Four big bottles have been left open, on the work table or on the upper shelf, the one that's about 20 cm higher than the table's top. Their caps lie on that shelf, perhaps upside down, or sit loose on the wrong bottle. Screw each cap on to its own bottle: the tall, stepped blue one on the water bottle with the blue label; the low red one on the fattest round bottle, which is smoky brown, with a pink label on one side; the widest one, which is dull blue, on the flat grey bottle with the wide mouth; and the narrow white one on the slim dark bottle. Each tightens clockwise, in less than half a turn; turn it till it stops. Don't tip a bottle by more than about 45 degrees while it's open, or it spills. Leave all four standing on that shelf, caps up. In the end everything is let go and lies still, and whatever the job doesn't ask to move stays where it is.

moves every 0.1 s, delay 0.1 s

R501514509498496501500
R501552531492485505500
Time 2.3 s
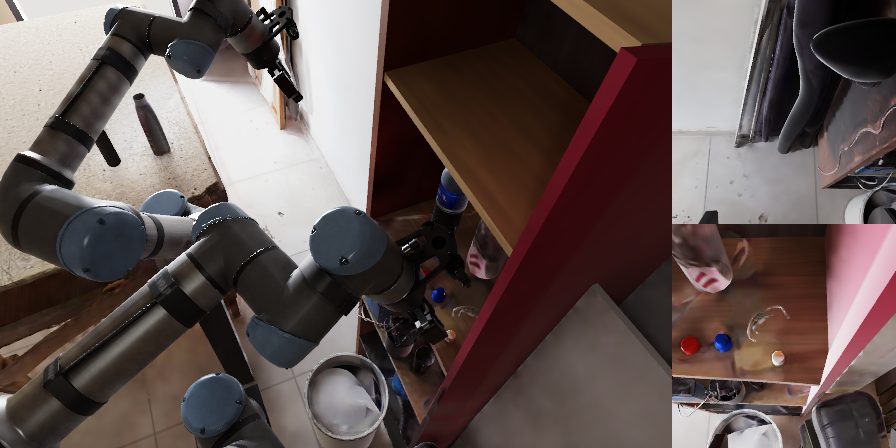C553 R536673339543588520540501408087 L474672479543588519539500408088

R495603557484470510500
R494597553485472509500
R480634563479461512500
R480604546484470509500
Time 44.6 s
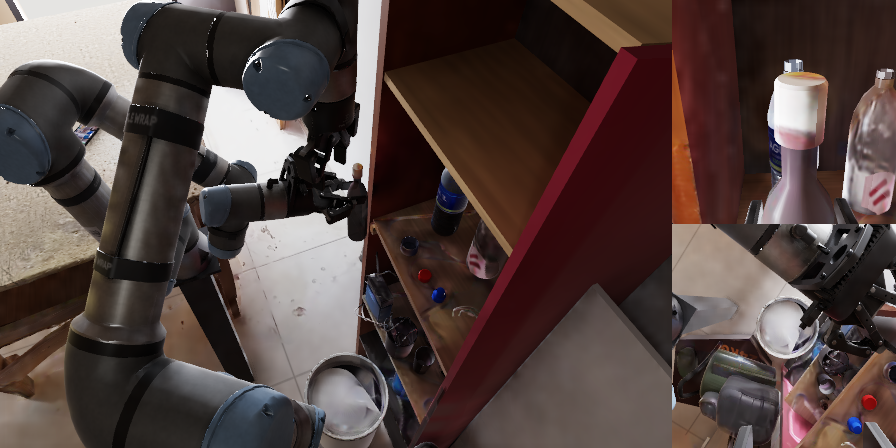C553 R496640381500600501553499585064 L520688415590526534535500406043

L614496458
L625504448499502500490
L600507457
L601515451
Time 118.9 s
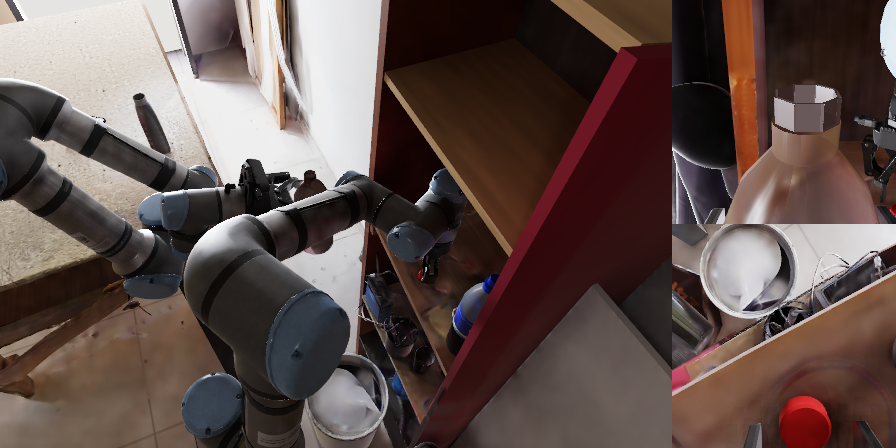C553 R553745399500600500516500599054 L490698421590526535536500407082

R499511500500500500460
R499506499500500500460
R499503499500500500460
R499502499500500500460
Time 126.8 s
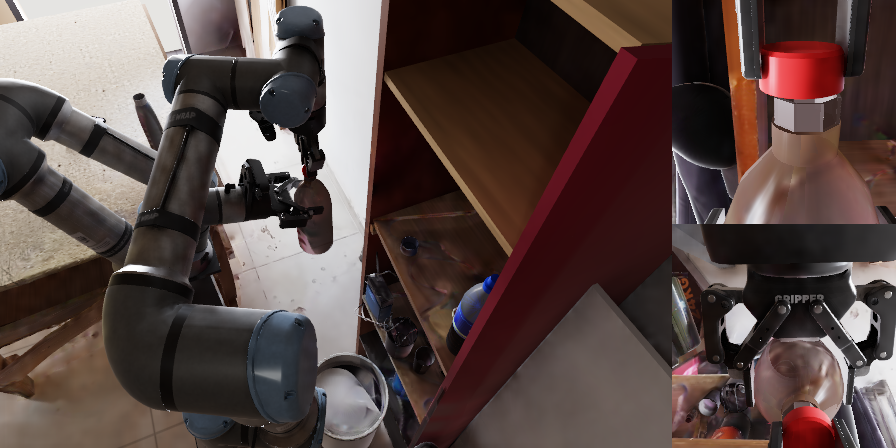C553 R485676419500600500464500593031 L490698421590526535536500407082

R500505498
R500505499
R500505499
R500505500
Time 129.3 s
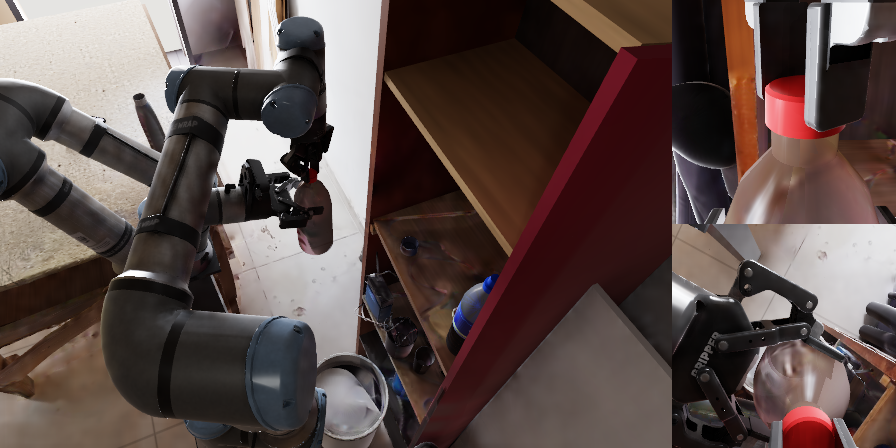C553 R485680418500600501575500566031 L490698421590526535536500407081

R500502499499562500490
R500500500500500500490
R500500500500500500490
R500500500500488500490
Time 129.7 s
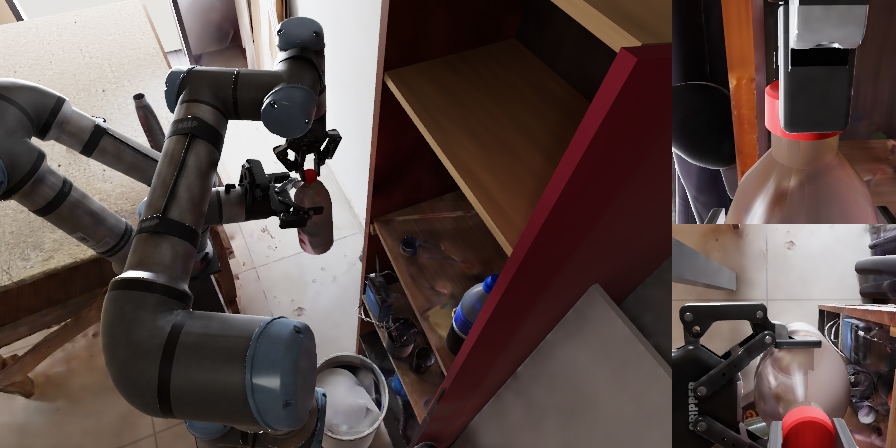C553 R485680418500600501592500540031 L490698421590526535536500407081

R500499500500487500490
R500498500500492500490
R500498500500496500490
hold
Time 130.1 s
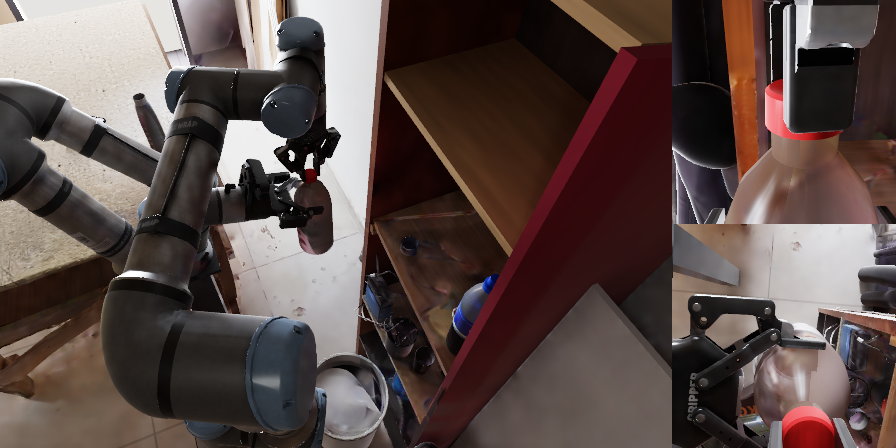C553 R485679418500600501587500549031 L490698421590526535536500407081

hold
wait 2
R500500500500506500490
R500500500500512500490
R500501500500518500490
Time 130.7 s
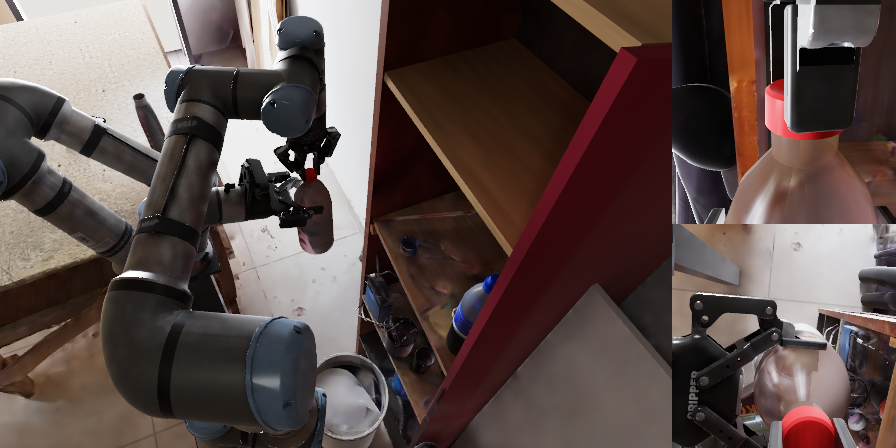C553 R485679418500600501588500548031 L490697421590526535536500407081

R500502500500521500490
R500503500500523500490
R500503500500524500490
R500500500500500500490
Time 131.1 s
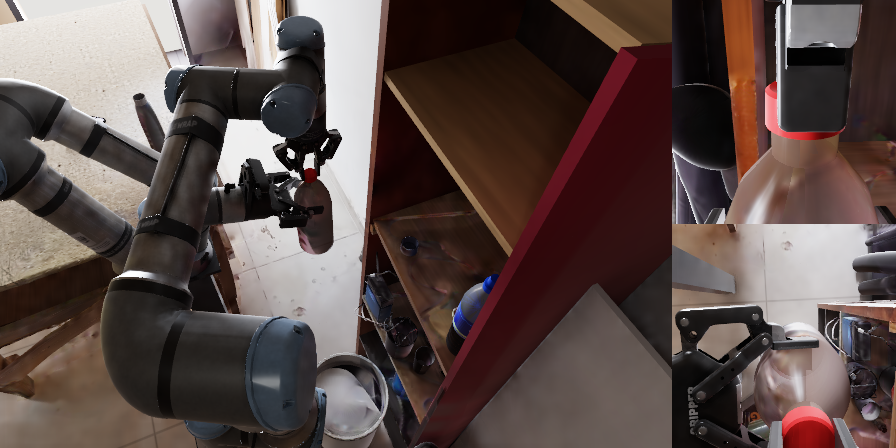C553 R485679418500600501595500532031 L490697421590526535536500407081

R500500500500500500490
R500500500500496500490
hold
hold
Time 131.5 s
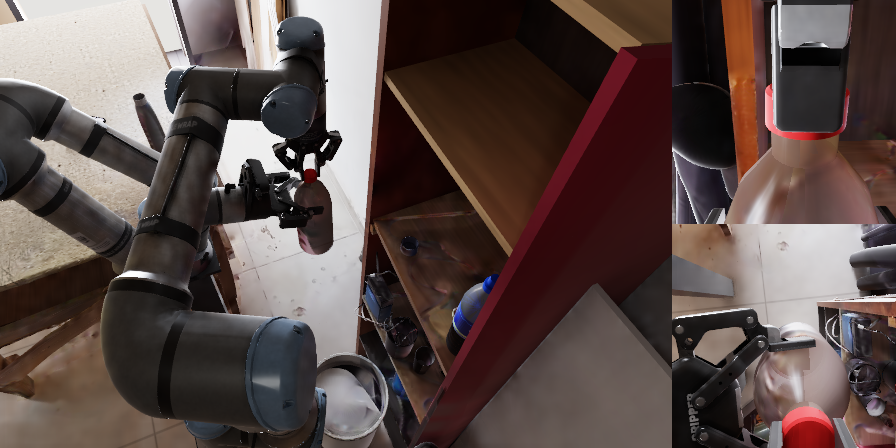C553 R485679418500600501595500531031 L490697421590526535536500407081

hold
R500500500500500500533
R500500500500500500533
R500500500500500500533
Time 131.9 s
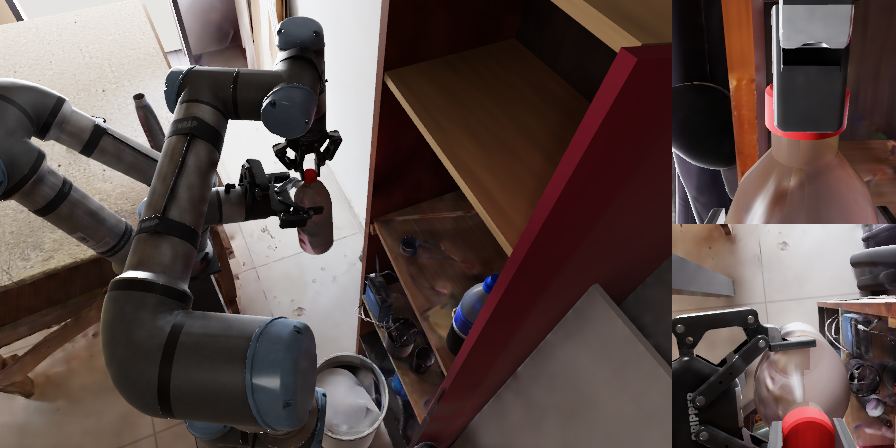C553 R485679418500600501595500532031 L490697421590526535536500407081

R500500500500500500533
R500492500500500500532
R500484500500500500516
R502468492500496500500
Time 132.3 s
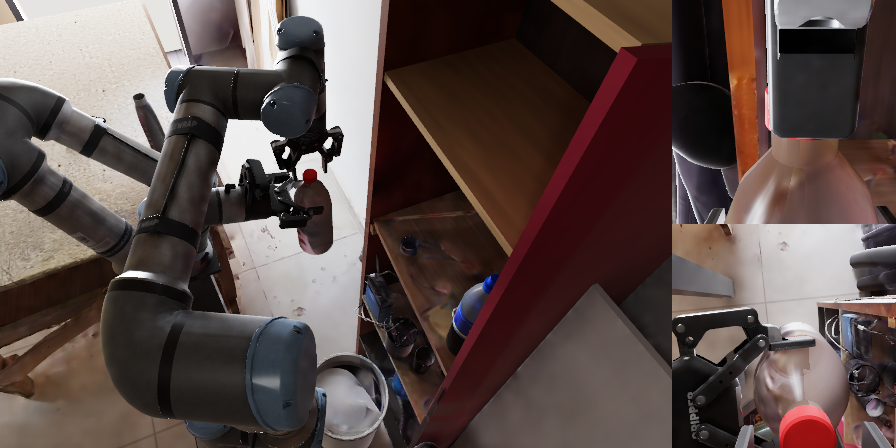C553 R485678418500600501595500532064 L490698421590526535536500407081

R503455485500493500500
R507447470500486500500
R510443457500481500500
R512442445500476500500
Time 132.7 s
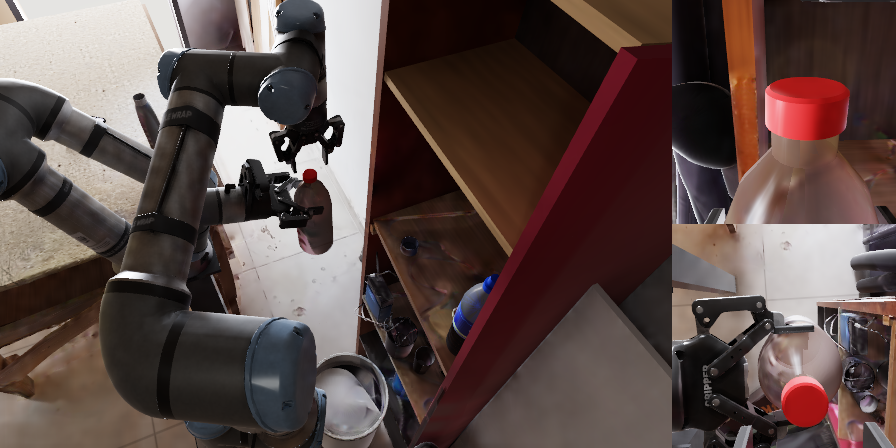C553 R487666412500600501591500541064 L490698421590526535536500407081

R513442438500472500500
R514443433500470500500
R514443431500469500500
R514445431500470500500
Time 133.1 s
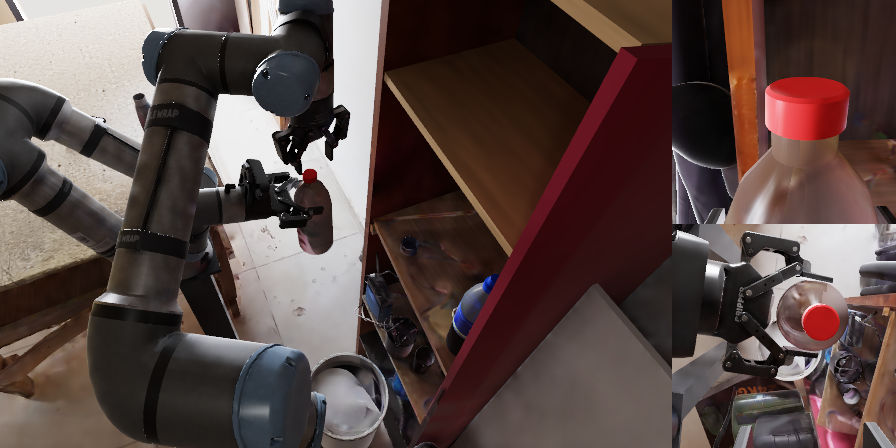C553 R490654399500600501581500559064 L490698421590526535536500407081

R514446432500470500500
R512454442500475500500
R510462452500479500500
R506474468500486500500
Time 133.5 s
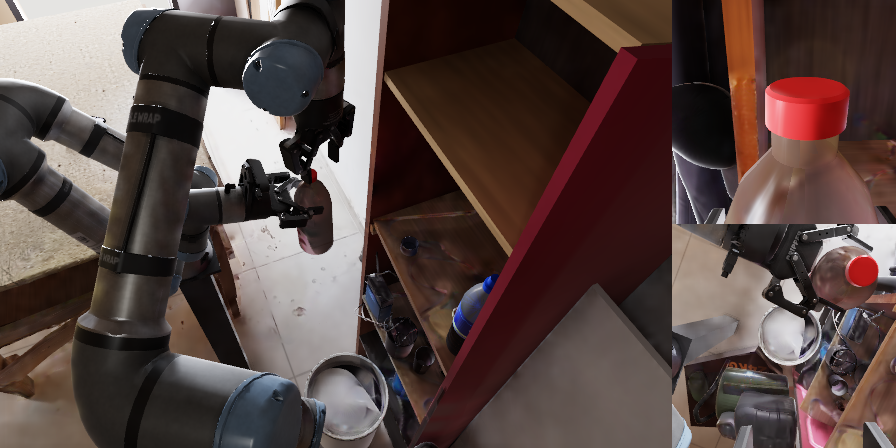C553 R493641384500600501565500576064 L490698421590526535536500407081

R504484480500491500500
R502492489500495500500
R501496494
R500498497
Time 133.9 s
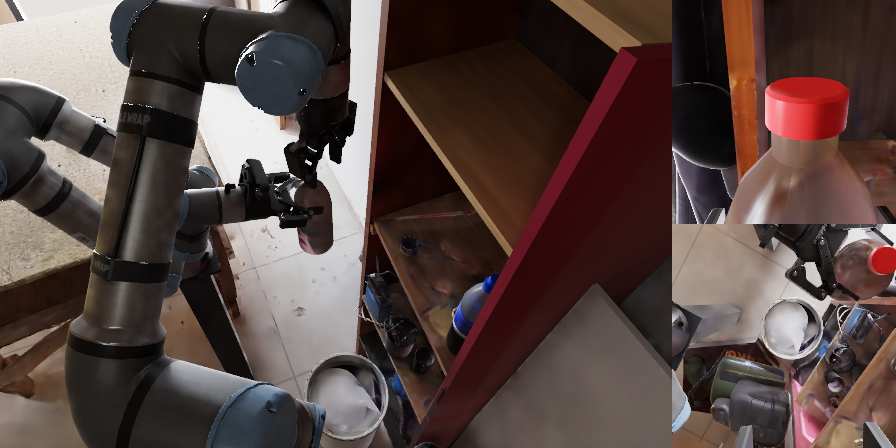C553 R494638380500600501559500581064 L490698421590526535536500407081

hold
hold
hold
hold
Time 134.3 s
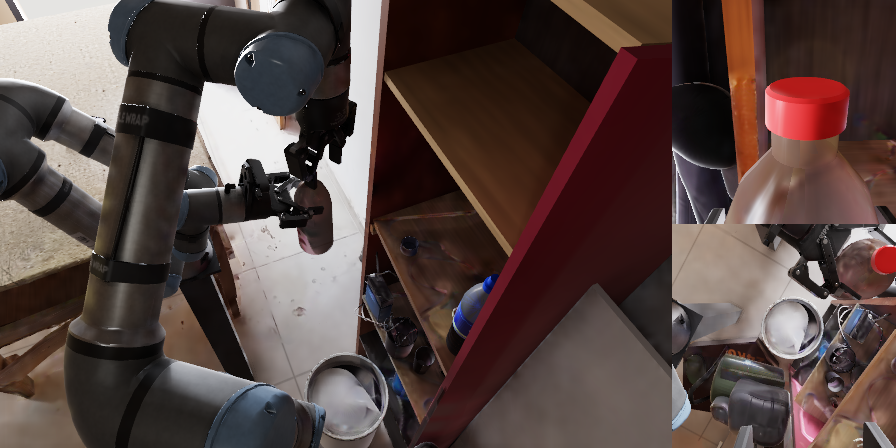C553 R494637379500600501559500581064 L490697421590526535536500407081

hold
L505499498
L520494492500503500490
L542488484500506500490
L569483474500510500490
L595481463500514500490
L617485453500517500490
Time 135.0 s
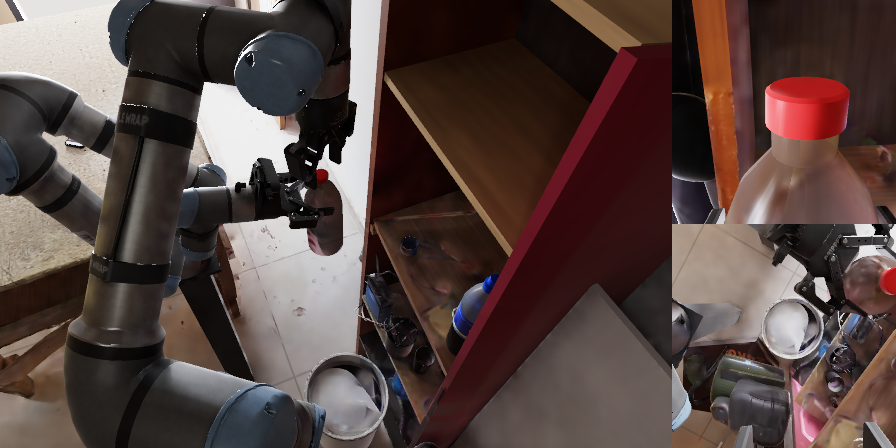C553 R494637379500600501559500581064 L501694417592526530531500405081

L596490461500514500490
L605497455500515500490
L611507450500516500490
L621516443500518500490
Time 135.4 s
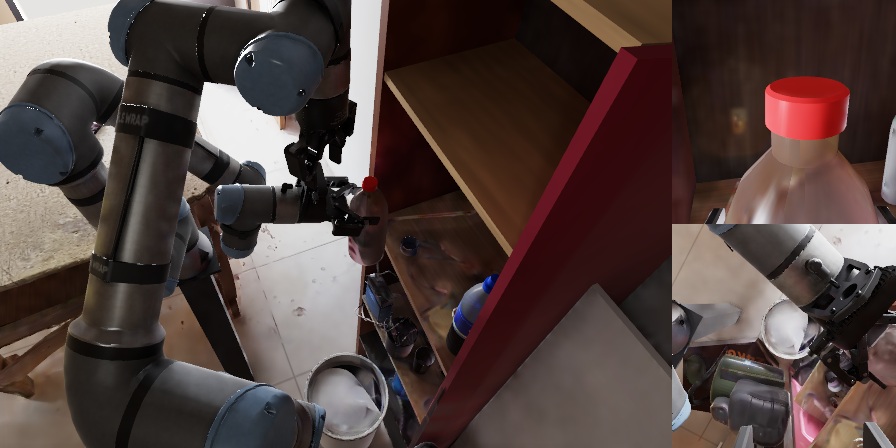C553 R494637379500600501559499581064 L527692407595526518518500402081

L596516454500514500490
L594524452500514500490
L585528454500513500490
L577530457500512500490
